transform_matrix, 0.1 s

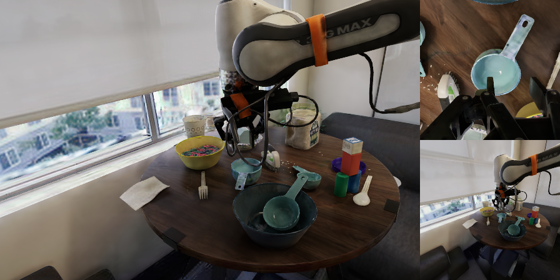R 693 137 143, 13 -16 -98, 59 81 -6, 46. Camera 292 604 423, 69 -61 -39, -69 -72 -9
matrix: -0.801 0.586 0.127 0.693 0.566 0.809 -0.162 0.137 -0.198 -0.058 -0.979 0.143; gripper: 0.046

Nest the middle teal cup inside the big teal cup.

matrix: -0.628 0.771 0.107 0.661 0.741 0.634 -0.221 0.133 -0.238 -0.060 -0.969 0.155
